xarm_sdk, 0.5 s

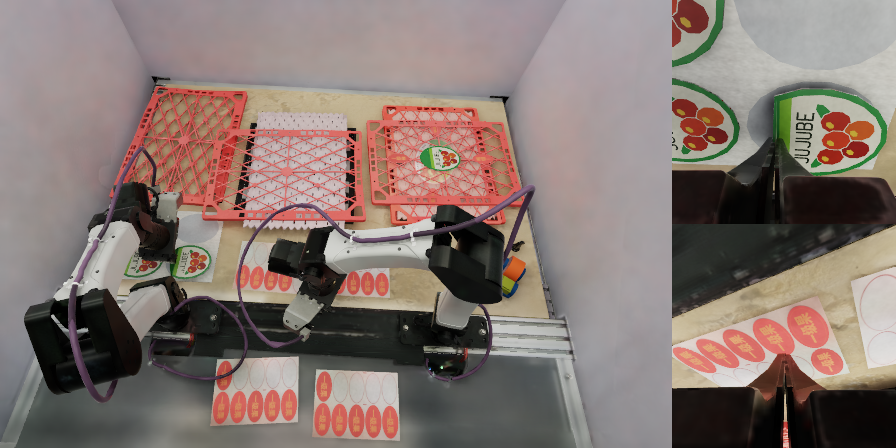R 91 -42 46, -1 -3 -100, 41 91 -3, 0. L 139 344 31, 30 1 -96, 1 -100 -1, 1. Camera -180 -47 867, 46 0 -89, 5 -100 2
right.set_servo_cartesian([90.7, -42.5, 46.4, -178.1, 0.4, 155.8])
right.set_gripper_position(0)
left.set_servo_cartesian([138.7, 344.4, 31.4, -179.6, -17.2, 0.7])
left.set_gripper_position(9)

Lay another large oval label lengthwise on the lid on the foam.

right.set_servo_cartesian([93.4, -28.2, 52.3, -180.2, 0.1, 160.5])
left.set_servo_cartesian([223.8, 276.1, 98.0, -179.6, -17.4, 1.8])
left.set_gripper_position(0)
